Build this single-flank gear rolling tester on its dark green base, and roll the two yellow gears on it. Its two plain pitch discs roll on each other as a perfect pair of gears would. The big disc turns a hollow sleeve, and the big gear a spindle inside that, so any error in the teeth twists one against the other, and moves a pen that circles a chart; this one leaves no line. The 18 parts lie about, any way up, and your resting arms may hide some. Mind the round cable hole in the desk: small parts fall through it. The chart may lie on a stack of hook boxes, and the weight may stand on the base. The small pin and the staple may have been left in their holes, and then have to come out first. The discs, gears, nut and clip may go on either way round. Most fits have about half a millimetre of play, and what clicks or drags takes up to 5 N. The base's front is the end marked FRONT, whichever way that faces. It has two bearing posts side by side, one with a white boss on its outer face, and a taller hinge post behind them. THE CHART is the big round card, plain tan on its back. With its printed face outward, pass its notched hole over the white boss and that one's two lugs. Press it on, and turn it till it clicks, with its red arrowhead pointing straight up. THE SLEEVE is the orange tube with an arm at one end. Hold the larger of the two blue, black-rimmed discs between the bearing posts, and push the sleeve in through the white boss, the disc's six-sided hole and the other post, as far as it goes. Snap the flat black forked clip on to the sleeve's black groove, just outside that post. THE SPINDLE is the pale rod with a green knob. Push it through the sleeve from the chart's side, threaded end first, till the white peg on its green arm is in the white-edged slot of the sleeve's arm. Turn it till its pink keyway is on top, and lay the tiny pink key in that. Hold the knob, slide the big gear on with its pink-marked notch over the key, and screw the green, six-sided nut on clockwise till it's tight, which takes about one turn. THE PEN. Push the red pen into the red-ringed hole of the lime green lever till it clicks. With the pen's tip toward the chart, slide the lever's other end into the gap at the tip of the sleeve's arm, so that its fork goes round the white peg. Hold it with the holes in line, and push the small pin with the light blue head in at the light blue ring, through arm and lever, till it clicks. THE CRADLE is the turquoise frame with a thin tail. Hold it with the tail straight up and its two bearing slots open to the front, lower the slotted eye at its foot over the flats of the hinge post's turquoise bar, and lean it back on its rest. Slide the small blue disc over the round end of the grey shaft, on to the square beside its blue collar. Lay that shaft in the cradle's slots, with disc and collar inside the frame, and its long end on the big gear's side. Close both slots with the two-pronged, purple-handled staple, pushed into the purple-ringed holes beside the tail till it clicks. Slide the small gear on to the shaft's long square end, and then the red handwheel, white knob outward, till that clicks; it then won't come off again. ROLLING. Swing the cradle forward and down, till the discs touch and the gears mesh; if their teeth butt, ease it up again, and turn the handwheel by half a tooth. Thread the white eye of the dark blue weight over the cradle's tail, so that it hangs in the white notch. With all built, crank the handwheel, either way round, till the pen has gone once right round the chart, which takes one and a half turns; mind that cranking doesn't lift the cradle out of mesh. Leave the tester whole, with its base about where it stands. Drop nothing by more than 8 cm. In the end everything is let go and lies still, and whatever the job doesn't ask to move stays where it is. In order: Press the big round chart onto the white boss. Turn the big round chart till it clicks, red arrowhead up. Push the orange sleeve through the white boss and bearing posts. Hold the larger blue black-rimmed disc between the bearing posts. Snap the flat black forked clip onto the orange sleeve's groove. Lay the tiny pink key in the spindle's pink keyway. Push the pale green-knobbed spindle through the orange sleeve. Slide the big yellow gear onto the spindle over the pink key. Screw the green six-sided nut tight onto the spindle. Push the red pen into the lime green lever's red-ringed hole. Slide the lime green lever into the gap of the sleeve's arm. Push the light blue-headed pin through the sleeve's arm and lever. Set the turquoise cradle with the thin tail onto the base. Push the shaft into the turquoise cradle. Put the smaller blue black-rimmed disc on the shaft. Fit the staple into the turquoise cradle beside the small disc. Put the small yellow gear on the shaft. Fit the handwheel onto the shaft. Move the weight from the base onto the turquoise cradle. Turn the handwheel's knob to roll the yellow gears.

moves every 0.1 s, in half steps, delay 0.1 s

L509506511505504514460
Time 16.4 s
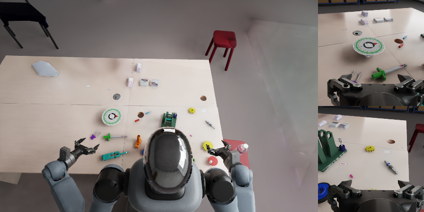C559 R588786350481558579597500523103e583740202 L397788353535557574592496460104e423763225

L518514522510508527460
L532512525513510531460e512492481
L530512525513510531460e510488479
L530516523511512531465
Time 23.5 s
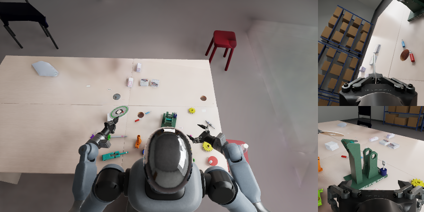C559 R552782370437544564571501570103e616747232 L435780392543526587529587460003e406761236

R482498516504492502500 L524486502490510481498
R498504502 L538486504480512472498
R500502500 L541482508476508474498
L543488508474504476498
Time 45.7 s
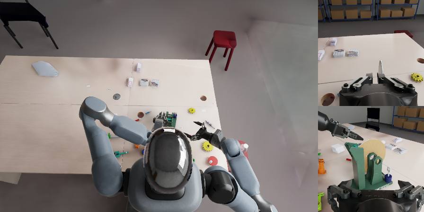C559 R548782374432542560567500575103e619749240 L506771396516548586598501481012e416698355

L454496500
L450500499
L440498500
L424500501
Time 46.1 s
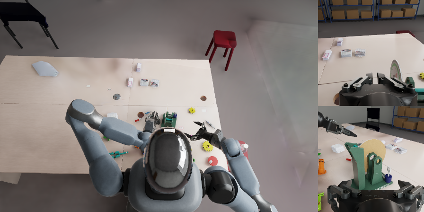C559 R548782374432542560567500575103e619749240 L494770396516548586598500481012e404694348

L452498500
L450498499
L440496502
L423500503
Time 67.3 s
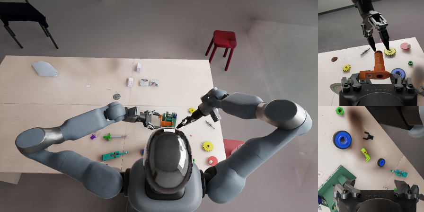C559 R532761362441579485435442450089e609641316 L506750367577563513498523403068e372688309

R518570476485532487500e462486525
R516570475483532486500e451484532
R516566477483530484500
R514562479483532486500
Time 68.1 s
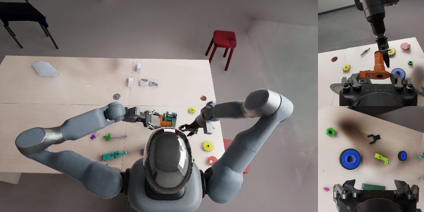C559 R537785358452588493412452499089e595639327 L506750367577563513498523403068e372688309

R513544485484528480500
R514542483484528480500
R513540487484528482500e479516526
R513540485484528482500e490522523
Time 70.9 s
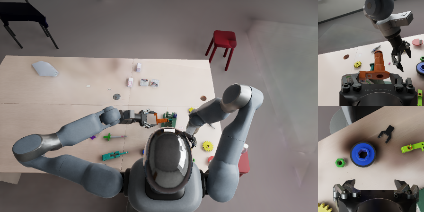C559 R545808349487597478414500552089e583652344 L499755374579556526507533406068e369692301

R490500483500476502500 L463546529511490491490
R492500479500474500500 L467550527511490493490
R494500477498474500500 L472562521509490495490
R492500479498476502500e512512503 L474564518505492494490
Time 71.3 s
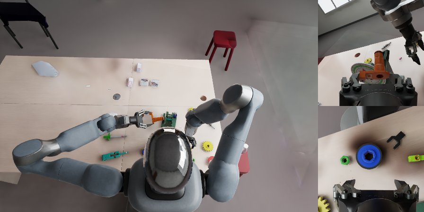C559 R544808346492597476406501535089e585654344 L492764380580548537516541410068e368696297

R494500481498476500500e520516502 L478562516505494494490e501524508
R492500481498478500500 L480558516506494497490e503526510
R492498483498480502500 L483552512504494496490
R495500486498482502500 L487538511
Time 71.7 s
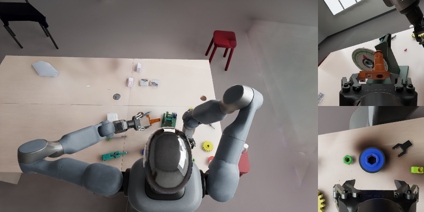C559 R543808344496597475402501521089e586656345 L488775383579544542521544413068e368699299

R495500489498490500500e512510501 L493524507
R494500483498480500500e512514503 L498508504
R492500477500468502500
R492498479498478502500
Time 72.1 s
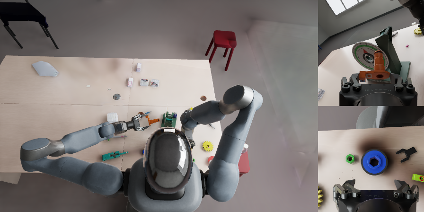C559 R543808342500597475400501505089e586658346 L487780385579543543523545414068e369700301

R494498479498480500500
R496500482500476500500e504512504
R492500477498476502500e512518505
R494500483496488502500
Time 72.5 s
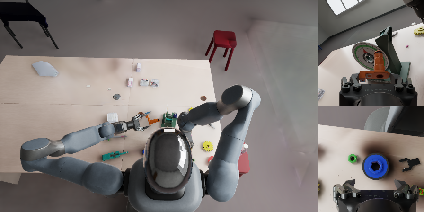C559 R542808339504597475401501488089e585659347 L487780384579543543523545414068e369700301

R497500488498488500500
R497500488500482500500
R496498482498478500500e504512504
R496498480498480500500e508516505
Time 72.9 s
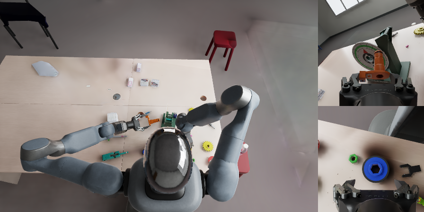C559 R541808337507597475403501477089e585660347 L487780384579543543523545414068e369700301

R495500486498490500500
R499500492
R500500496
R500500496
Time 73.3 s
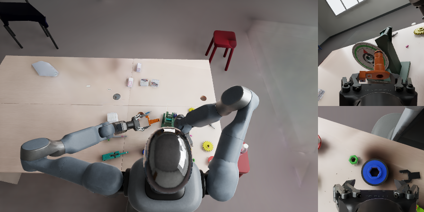C559 R541808335509597475405501470089e586662348 L487780384579543543523545414068e369700301

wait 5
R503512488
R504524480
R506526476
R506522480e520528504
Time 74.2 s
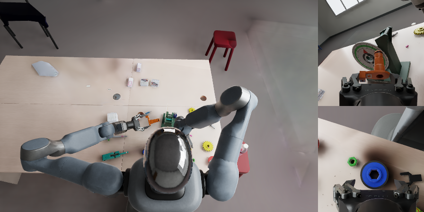C559 R541811333509596475405501470089e586664349 L487780384579543543523545414068e369700301

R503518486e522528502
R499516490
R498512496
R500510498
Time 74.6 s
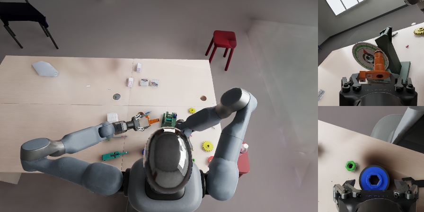C559 R542815330509596474405501470089e588669350 L487780384579543543523545414068e369700301

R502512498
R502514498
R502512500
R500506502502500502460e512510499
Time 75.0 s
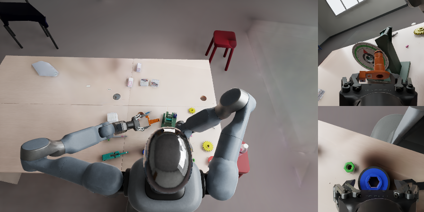C559 R542817329509596474405501470089e588671351 L487780384579543543523545414068e369700301

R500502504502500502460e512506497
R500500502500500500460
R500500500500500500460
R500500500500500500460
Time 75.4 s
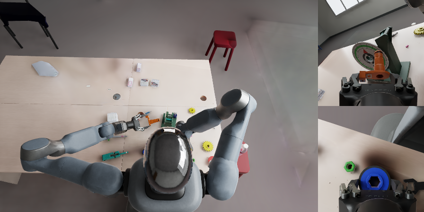C559 R542818330509596475405501470072e589672351 L487780384579543543523545414068e369700301

R500500500500500500460
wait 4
R500470504 L506508517493508505490
R499440506502500502490 L515516536483516510490
R497452508 L506506539491510509490
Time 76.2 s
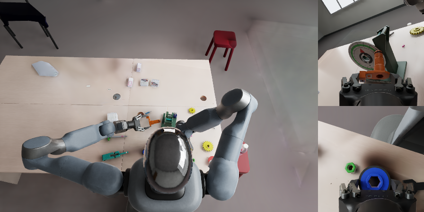C559 R542814330508596475405501470072e590670349 L489782385580547537518541410068e370700304

R504462520507496511490 L500506538493508509490
R510456539510492519490 L505516531485512511490
R510456543510494517490e576476443 L508508539489510509490
R508460541510494519490 L504510543489510509490
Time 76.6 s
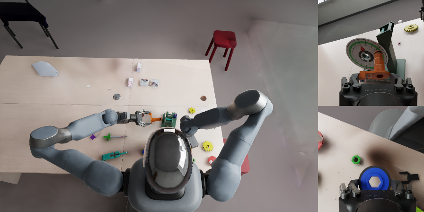C559 R543805336501598481406494466072e601663340 L491784391580555525507533406068e375699316

R506458549512492525490 L506514539485514511490
R508462545510496519490 L504508543489510511490e532506549
R510464545510496519490e547488444 L504510545489510511490e536510550
R509460555514492523490e550490436 L508516541485514511490
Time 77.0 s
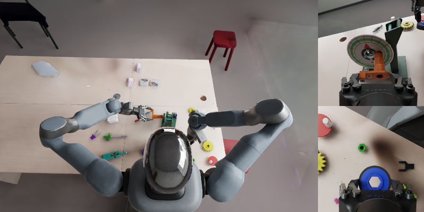C559 R544798344488598487409484461072e614662329 L493785397578561514497526403068e381699325

R513466551512496519490 L506514539489510509490
R509466549512494519490 L502512542489510511490
R509460553514492523490e535502449 L504514543485512513490
R508464549510496519490e515486465 L506510543489510509490
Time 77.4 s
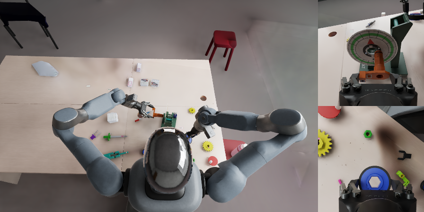C559 R545790354471596495417472452072e625663317 L496789403573568496483512402068e391699338

R511466553510496519490 L495506528
R509462559514492523490 L493504513
R509470551512496519490e510496477
R503468551512496521490e499484490
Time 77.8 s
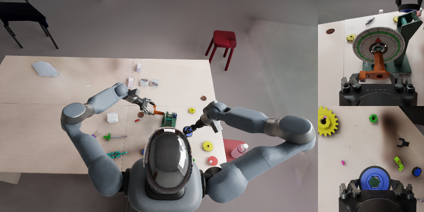C559 R546782365456590501424464446072e630664309 L496789407571570492480509402068e398700344

R507464557514492523490
R509474549510496517490
R505476551512496517490
R497468558516490526490e497504510
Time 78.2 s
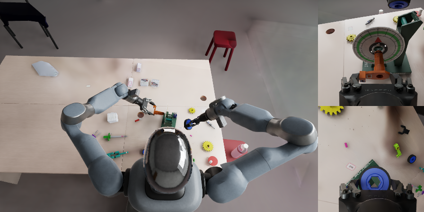C559 R547776374443582506433458439072e630664308 L496789407571570492480509402068e398700344

R504478547510496517490e493496513
R506486547510496517490
R491476553516490528490
R488484567517490530490
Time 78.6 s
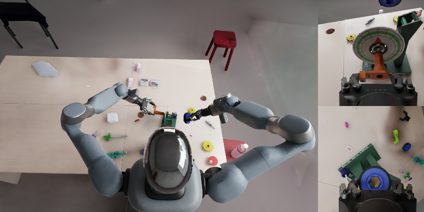C559 R545770384429570509445454431072e630666311 L496789407571570492480509402068e398700344

R476492566517490530490
R464508559516490528490
R457514554516490528490
R471514533508494517490
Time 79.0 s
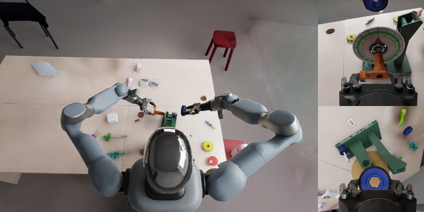C559 R538769396415551511461453421072e627675321 L496789407571570492480509402068e398700344

R469520529509496515490e485548537
R452520536512494521490e476562546
R451526532510492521490
R461526527508494517490
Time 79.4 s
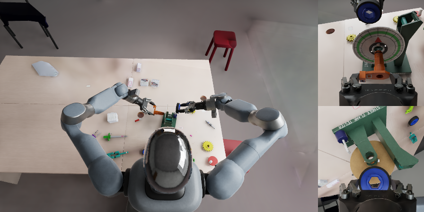C559 R529773402408538510472454416072e622685330 L496789407571570492480509402068e398700344

R468522525509496513490
R472520520507496511490
R476514516505496509490
R483510514503498508490
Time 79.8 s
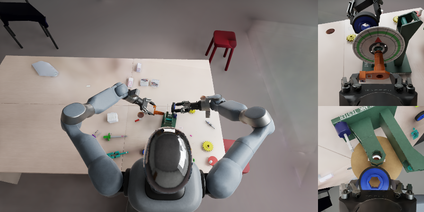C559 R523777407405529508479457412072e617694337 L496789407571570492480509402068e398700344

R485506513503498506490
R491506507
R494504501
R496504496
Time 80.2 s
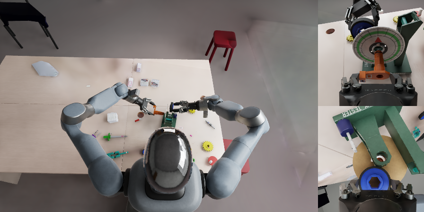C559 R520779408404526508481458411072e614698339 L496789407571570492480509402068e398700344

R495508493
R495508493502500502490
R495510491
R495508491
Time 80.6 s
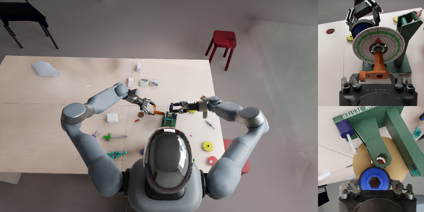C559 R520780408404525508482458411072e614699339 L496789407571570492480509402068e398700344

R496502496
hold
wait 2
R497506494500498500490
R495510489
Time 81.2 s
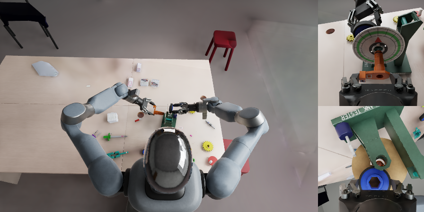C559 R519781407403524508482458411072e614700339 L496789407571570492480509402068e398700344

R495512487498498500490
R497508492
R497508494
R499506494
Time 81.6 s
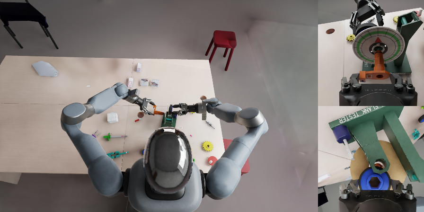C559 R519782406403524508482458411072e614701339 L496789407571570492480509402068e398700344

R503504494
R503504494
R505504494
R503506494
R499506494
R499506494
R497508492
R497508492
R499508492
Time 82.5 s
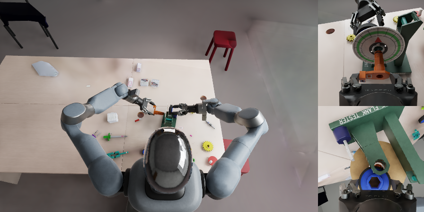C559 R519783405403524508482458411072e614701339 L496789407571570492480509402068e398700344

R499508492
R497508492
R497508492
R499508492
R499506492
R499506492
R499506492
R497506492
R499506494
R499506494
R499506494
R498504496
R498500498
R500498498
R500496500
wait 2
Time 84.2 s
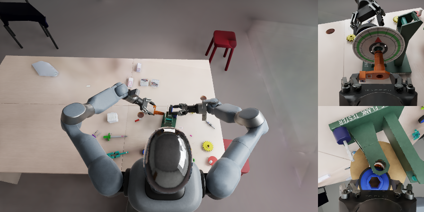C559 R519783405403524508482458411072e614701339 L496789407571570492480509402068e398700344

hold
hold
R500496504
R500496504
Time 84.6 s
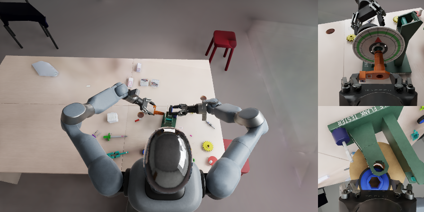C559 R519783405403525507483457411072e614701339 L496789407571570492480509402068e398700344

R500498504
R502498502
R504498504
R502498504
R500500504
R498500504
R496500504
R498502502
R498504500
R500504498
R500506498
R500506498
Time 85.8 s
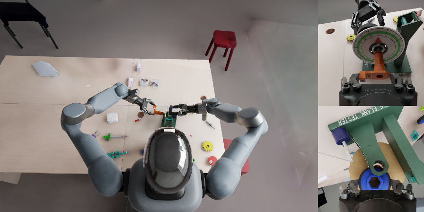C559 R519783405403525507483458411072e614701340 L496789407571570492480509402068e398700344

R500504498
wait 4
R500498502
R501494506
R502494504
R500494504
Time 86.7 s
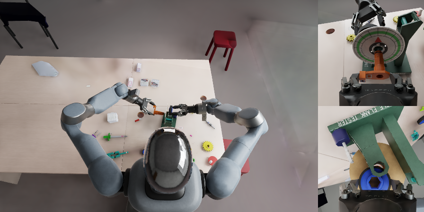C559 R519783404403525507483458411072e614701339 L496789407571570492480509402068e398700344

R500494504
R502496504
R502496504
R500496504
R500496504
R500498502
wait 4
R498502500
R500504500
R502504498
R502502498
R504502496
R500504496
R498504496
R500504496
R500504496
R500504496
R500504496
R500504498
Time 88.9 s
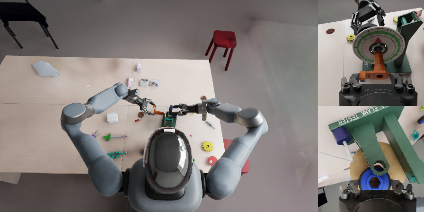C559 R519783405403525507483458411072e614701339 L496789407571570492480509402068e398700344

R500504498
hold
hold
hold
R500498502
R500494504
R500496502
R500496502
R500496502
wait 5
R500500500
R502502498
R502504498
R502504496
R500504496
R498504498
R496504498
R496504498
R498504496
R500506496
R500506496
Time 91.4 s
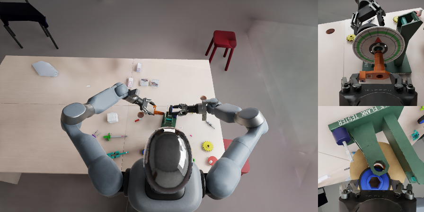C559 R519783405403525507483458411072e614701339 L496789407571570492480509402068e398700344

R500504496
R500504498
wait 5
R499506494 L506498499
R497512490 L512496497
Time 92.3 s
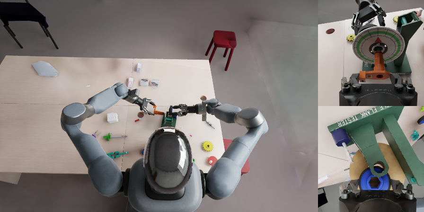C559 R519784404403524507483458411072e614701339 L496789407571570492480509402068e398700344

R497516486 L516498496
R497516484 L519498494
R497514486 L518498496
R497512488 L516496496
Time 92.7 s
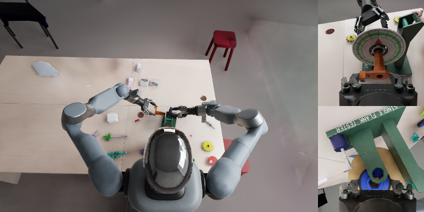C559 R519786402403525507483458411072e614702339 L498790407571570492480509402068e399700344

R497510490 L514496495
R497510490 L512498497
R499510490 L512498497
R497510488 L512498497
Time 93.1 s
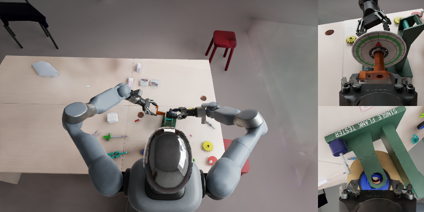C559 R518788401403525507483458411072e614703339 L500790407571570492480509402068e399700345

R497506490 L510498497
R499504494 L508496497
R498502496 L506496497
L504498498
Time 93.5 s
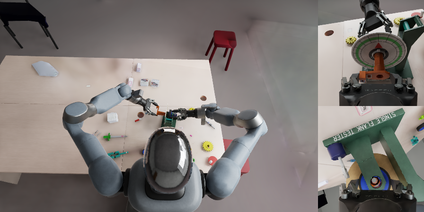C559 R518790400403525507482458411072e614704339 L502790406571570492480509402068e400700345

hold
hold
hold
hold
R500498500
R500496500
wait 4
L504498498
L510498499
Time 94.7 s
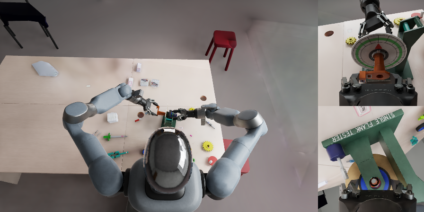C559 R518790399403525507483458411072e614704339 L502789406571570492480509402068e400700345

L510498499
L508498499
L504500500
L506498501
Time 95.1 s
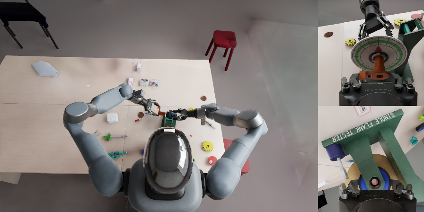C559 R518790399403525507483458411072e614703339 L504789406571570492480509402068e400700346

L506498501
L504500500
hold
hold
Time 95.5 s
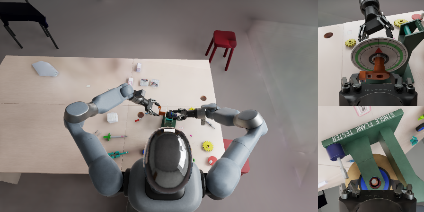C559 R518790399403525507483458411072e614703339 L505789406571570492480509402068e401700346

hold
L508500499
L516500497
L516500496
L512500497
L510500499
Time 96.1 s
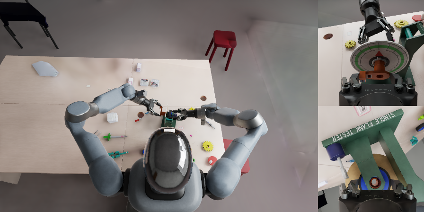C559 R518790399403525507483458411072e614703339 L507789405571570492480509402068e402700347

L508500499
L506500499
L506500499
L508500499
